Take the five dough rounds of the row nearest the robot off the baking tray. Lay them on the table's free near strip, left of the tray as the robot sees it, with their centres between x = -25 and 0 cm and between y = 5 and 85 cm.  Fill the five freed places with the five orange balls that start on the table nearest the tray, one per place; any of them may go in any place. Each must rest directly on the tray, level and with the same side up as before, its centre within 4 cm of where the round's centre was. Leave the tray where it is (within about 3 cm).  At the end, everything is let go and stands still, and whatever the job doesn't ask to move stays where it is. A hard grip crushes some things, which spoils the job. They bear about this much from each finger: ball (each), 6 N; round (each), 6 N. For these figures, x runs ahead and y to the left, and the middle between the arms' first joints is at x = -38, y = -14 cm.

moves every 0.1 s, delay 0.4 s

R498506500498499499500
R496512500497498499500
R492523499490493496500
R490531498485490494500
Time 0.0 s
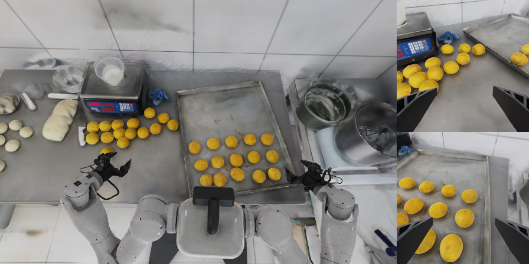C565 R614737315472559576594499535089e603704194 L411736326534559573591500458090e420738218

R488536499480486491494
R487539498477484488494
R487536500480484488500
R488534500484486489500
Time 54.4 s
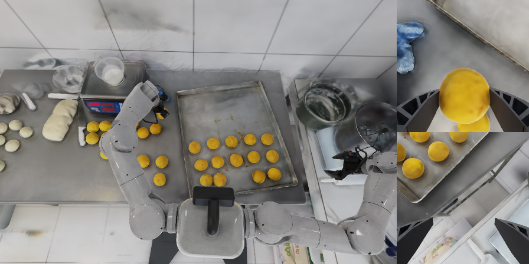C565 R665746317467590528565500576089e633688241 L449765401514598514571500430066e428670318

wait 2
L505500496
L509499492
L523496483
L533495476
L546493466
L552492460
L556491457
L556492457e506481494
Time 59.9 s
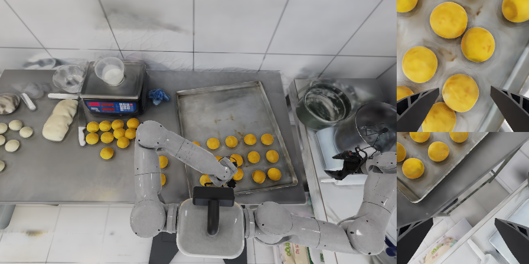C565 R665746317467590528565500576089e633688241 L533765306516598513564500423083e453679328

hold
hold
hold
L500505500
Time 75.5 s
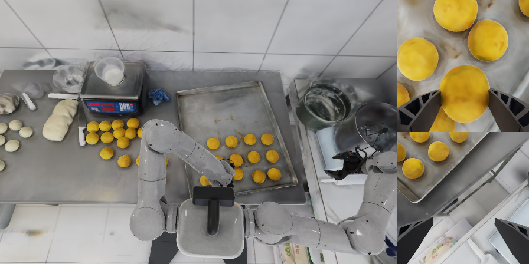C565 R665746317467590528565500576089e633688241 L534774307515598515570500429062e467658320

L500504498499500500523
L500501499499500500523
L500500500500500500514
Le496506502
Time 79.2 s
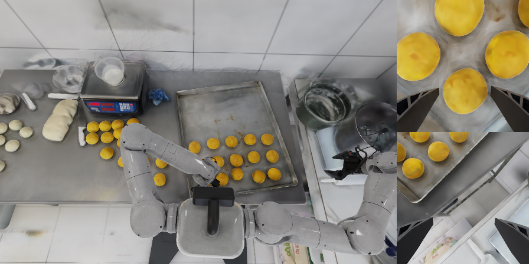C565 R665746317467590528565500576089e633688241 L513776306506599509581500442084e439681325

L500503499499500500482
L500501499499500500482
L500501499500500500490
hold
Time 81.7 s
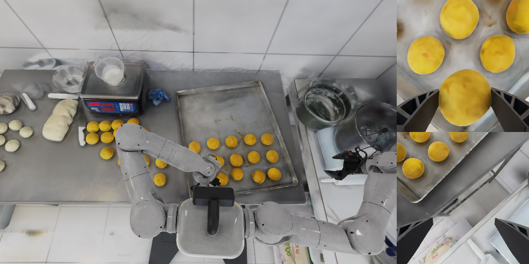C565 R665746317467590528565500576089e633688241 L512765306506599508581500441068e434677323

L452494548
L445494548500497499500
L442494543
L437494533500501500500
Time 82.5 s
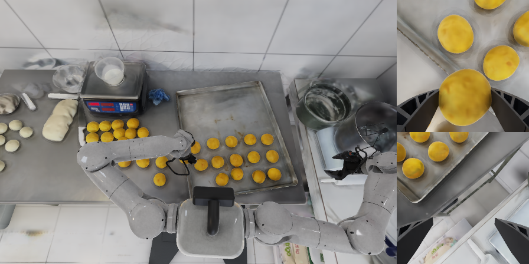C565 R665746317467590528565500576089e633688241 L479761334506600508578500438068e405676302

L402489464500521502500e485459403
L403491442499523501500e497453395
L406493425497525501500e515445393
L413500417497523502500e525447405
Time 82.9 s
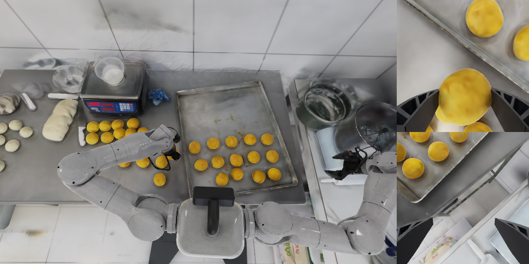C565 R665746317467590528565500576089e633688241 L461762337508599508570500429068e400664286

L421507415496519502500e531454420
L442521431496512501500e519476453
L466532456497504501500e504496487
L489533482
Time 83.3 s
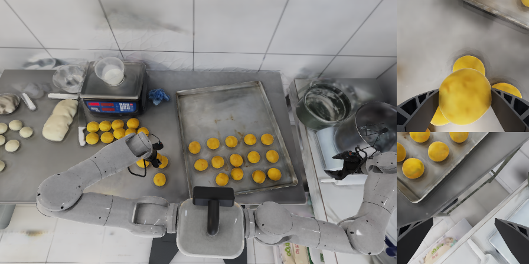C565 R665746317467590528565500576089e633688241 L439761325509599508552502414068e400651265

L500531494
L501524497
L502519497
L501512498
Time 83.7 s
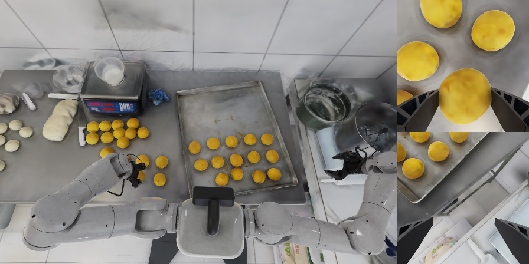C565 R665746317467590528565500576089e633688241 L423772307508600505542501409068e403645254

L501508498e499502507
L500504498500500500516e501499505
L500501498500501500516
L500500498500500500510
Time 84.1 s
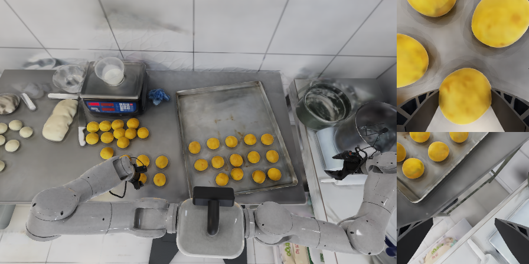C565 R665746317467590528565500576089e633688241 L423779307509600504542500409068e400650258

hold
hold
hold
hold
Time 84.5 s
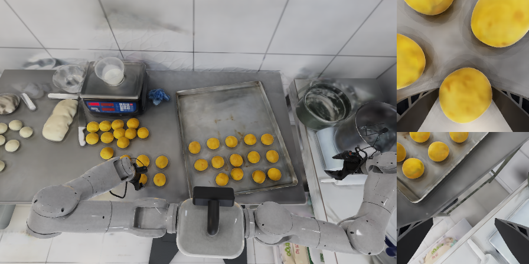C565 R665746317467590528565500576089e633688241 L423780307509600504542500409083e400650259

L500494500
L500488500
L500476501
L500466503
L497465515501502501500
L496469525e513486502
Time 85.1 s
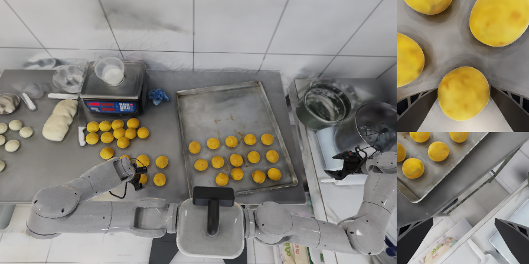C565 R665746317467590528565500576089e633688241 L423778306509600504542500409084e401648258

L496480543500503501500e502497523
L495489554499506503500
L497497562499508502500
L498502564498508502500
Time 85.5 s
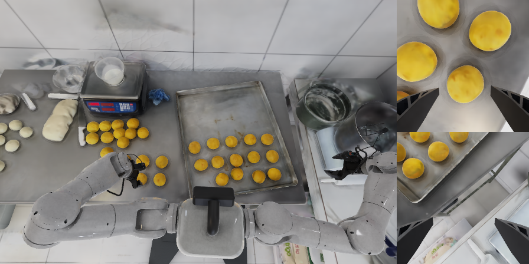C565 R665746317467590528565500576089e633688241 L423765311509599504541500409084e405643257

L497504565498508503500
L497506564498509503500
L496506563498508503500
L495507563498507504500
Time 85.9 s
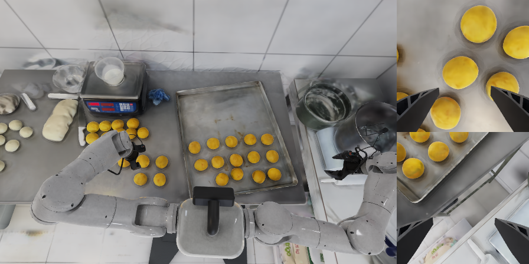C565 R665746317467590528565500576089e633688241 L421761336505600503532501405084e406646272

L496510553498505503500
L497513543498504502500e516526538
L498515525e507523524
L500516512
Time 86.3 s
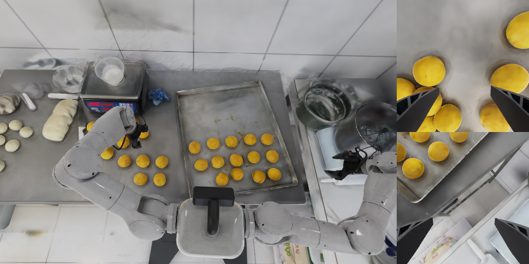C565 R665746317467590528565500576089e633688241 L419761363502600501521501402084e411653293

L500510503
L500503502
L501500501
hold
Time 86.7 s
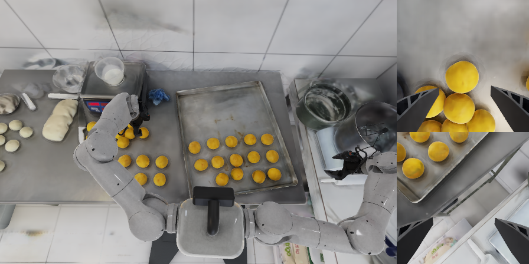C565 R665746317467590528565500576089e633688241 L418766375500600500517500402084e416659306

hold
hold
hold
hold
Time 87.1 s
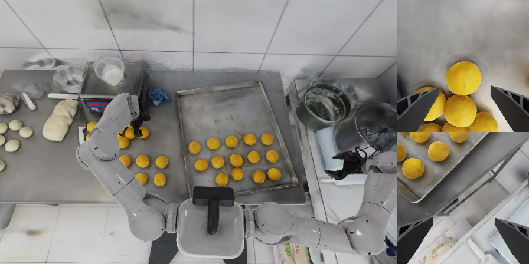C565 R665746317467590528565500576089e633688241 L418767375500600500517500402084e417661307

L500505500
L500510500
L500517500
L500522500
L500523499
L500521499
L500516499
L499512499
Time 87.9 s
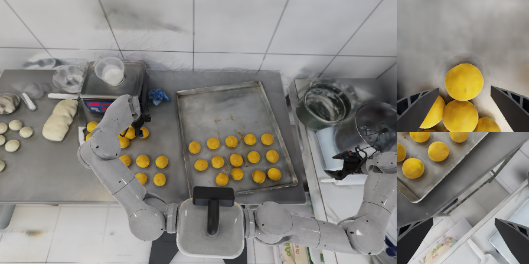C565 R665746317467590528565500576089e633688241 L419772375500600500517500401084e417664308

L499508500e496507500
L500505501e496506499
L499503500500500500480
L498501499500500500480
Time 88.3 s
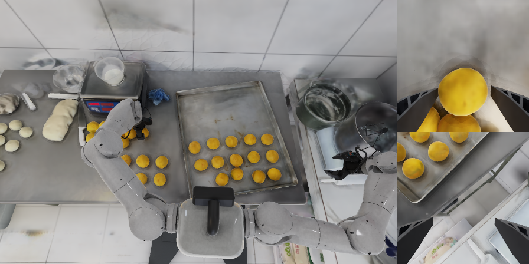C565 R665746317467590528565500576089e633688241 L419779375500600499517499401084e417667310

L498500500500500500488
hold
hold
hold
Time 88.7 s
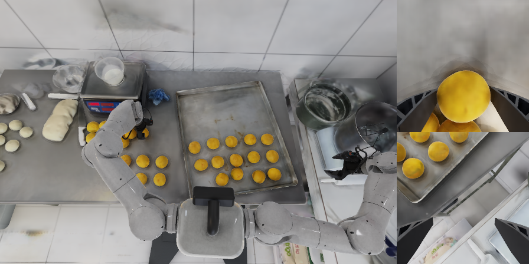C565 R665746317467590528565500576089e633688241 L419780375500600500517500401066e416669311

L499497500
L500494500
L500484500
L500476500
L499471502
L499469502
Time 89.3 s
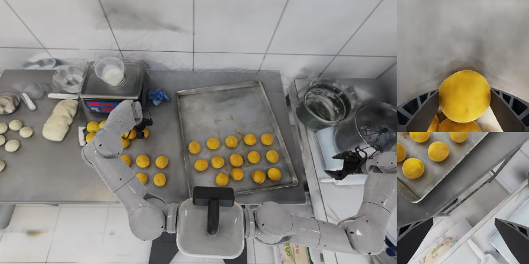C565 R665746317467590528565500576089e633688241 L419780375500600499516500401066e416668310

L499476501
L500483502e495496493
L500493500e495500496
L502497501
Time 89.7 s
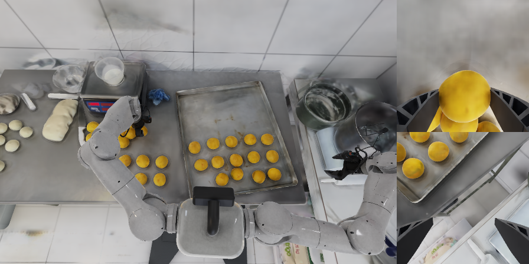C565 R665746317467590528565500576089e633688241 L419770375500600499516499401066e415664307

hold
hold
hold
L506498497
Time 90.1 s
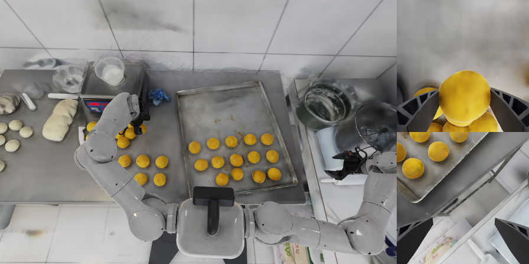C565 R665746317467590528565500576089e633688241 L419766375500600499517499401066e414662305

L511498492
L524496483501502500500
L534495475500504500500
L547492466500507499500
L554491461501508500500e489492481
L558490458500510499500e489496484
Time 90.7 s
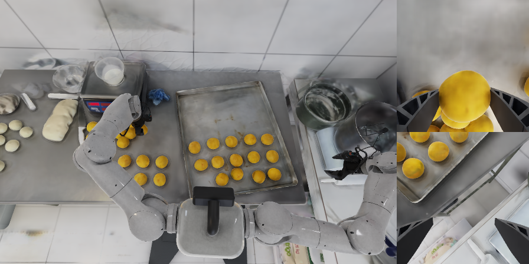C565 R665746317467590528565500576089e633688241 L423765371499600500516500401066e413660303

L561491458500511498500
L559493458501511499500
L558493458501512500500
L558494457500513500500
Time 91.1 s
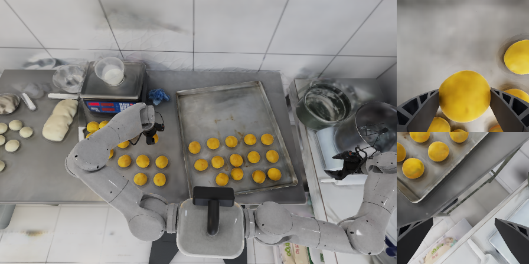C565 R665746317467590528565500576089e633688241 L444762356499600499506499400066e411656298

L558495457500513500500e514500515
L558498456500512500500e520502521
L559499454499512500500
L558500454499512501500
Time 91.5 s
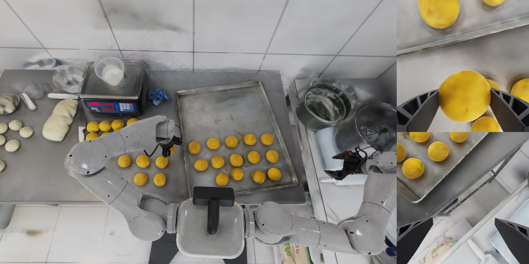C565 R665746317467590528565500576089e633688241 L468759339500600500491500400066e414654298

L558501454499512500500
L554509457499510500500
L549516461499508500500e557503527
L533528471499506501500e551506521
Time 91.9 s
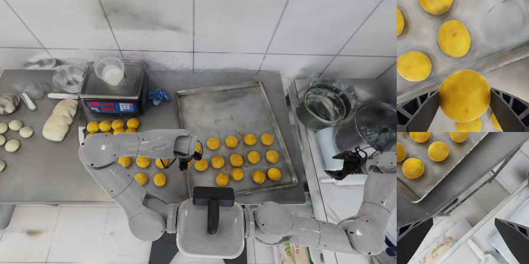C565 R665746317467590528565500576089e633688241 L491758322499600501476501403066e424654307

L519537483500504501500
L506537490
L501533494e522509508
L499525498e521499502
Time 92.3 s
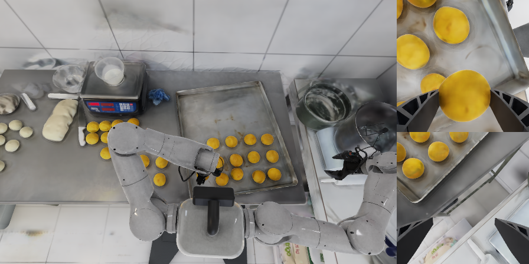C565 R665746317467590528565500576089e633688241 L509762308500600501467501405066e440656317

L497518500
L499512501
L500508499e515491496
L500504500500500500518e518483492
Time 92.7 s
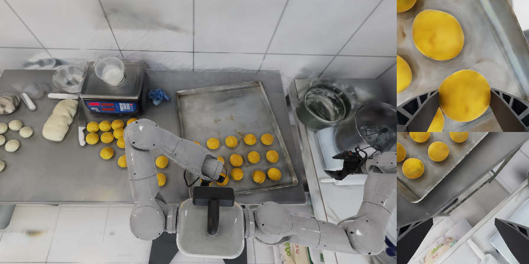C565 R665746317467590528565500576089e633688241 L512776305500600500465500406066e452660322

L497500503501500501518
L498500502501500501511
Le505495497
Le505496498
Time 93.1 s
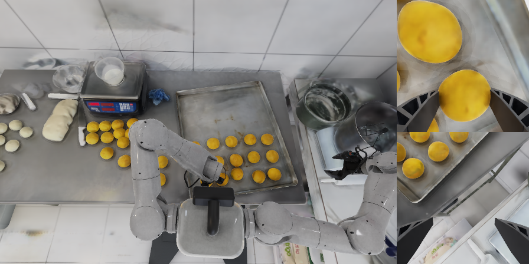C565 R665746317467590528565500576089e633688241 L512780304500600499465500406072e457659321

hold
hold
hold
L500494500
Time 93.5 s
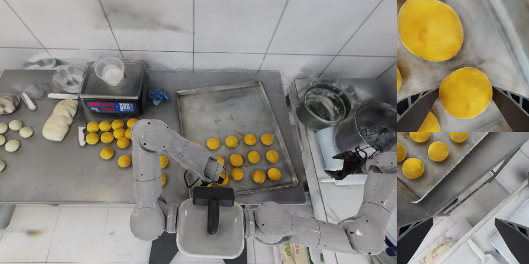C565 R665746317467590528565500576089e633688241 L512780305500600500465500406083e459656320

L500488500
L501472501
L500459501e490463473
L495455507501500499507e484459467
L488457513502500499507
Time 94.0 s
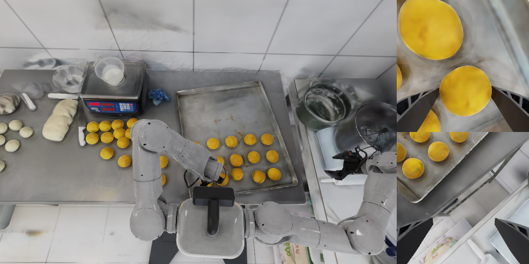C565 R665746317467590528565500576089e633688241 L512778305499600500465500406083e458652317

L483460515
L479462515
L484472512e481480470
L491481508e493483475
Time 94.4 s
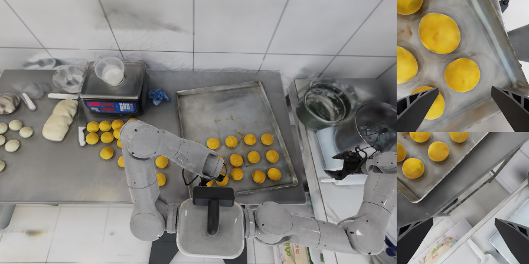C565 R665746317467590528565500576089e633688241 L509764305499600498465498406087e453643310

L494491505
L498497502
hold
hold
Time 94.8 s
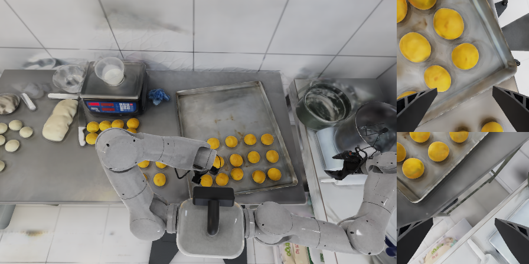C565 R665746317467590528565500576089e633688241 L502750310500600499465499406089e442635299

hold
hold
hold
hold
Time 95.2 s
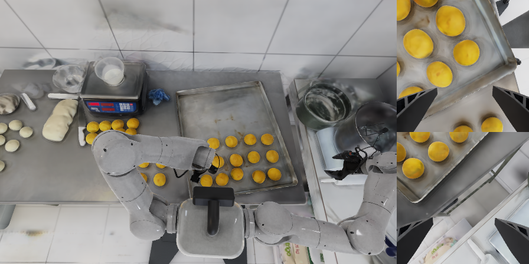C565 R665746317467590528565500576089e633688241 L502750310500600500466500406089e442633297

hold
hold
hold
hold
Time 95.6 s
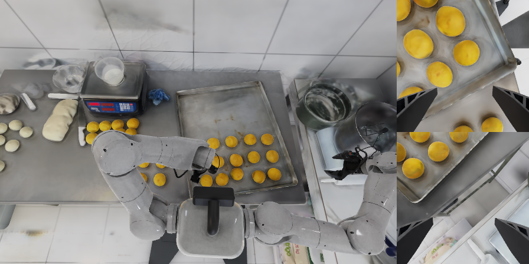C565 R665746317467590528565500576089e633688241 L502750310500600500465500406089e442633297

hold
hold
hold
hold
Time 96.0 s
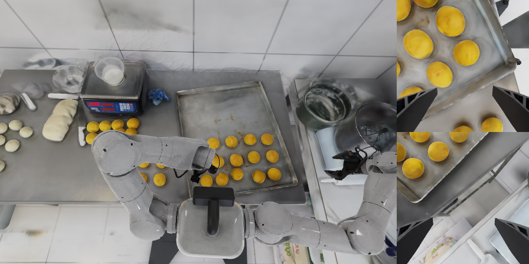C565 R665746317467590528565500576089e633688241 L502750310500600500465500406089e442633297

done
